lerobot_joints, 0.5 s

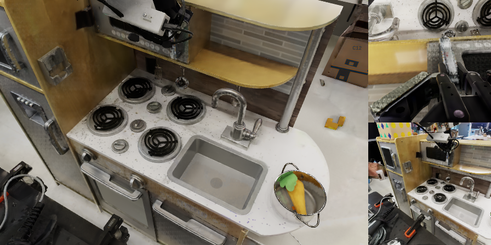R joints 39 40 -44 -98 46 147 -28, 761 3 413, 39 0 -92, 0 100 0, 19. Camera 220 -361 832, 56 34 -76, 52 -85 0
{"j1.pos": 38.7, "j2.pos": 40.4, "j3.pos": -44.1, "j4.pos": -98.1, "j5.pos": 46.2, "j6.pos": 147.1, "j7.pos": -28.0, "grip.pos": 21}

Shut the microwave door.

{"j1.pos": 38.5, "j2.pos": 40.5, "j3.pos": -44.1, "j4.pos": -97.8, "j5.pos": 46.2, "j6.pos": 146.6, "j7.pos": -28.0, "grip.pos": 54}
